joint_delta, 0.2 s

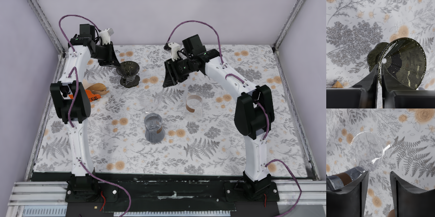R joints 25 120 107 -39 -34 -2, 415 7 157, 19 73 -65, 69 -57 -44, 36. L joints 2 137 129 -53 33 2, 542 234 124, 44 -53 -73, -27 -85 46, 3. Camera -160 11 953, 49 2 -87, 0 -100 -2

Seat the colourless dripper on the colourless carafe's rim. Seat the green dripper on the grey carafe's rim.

R507514488518489477501 L498436529490507491497
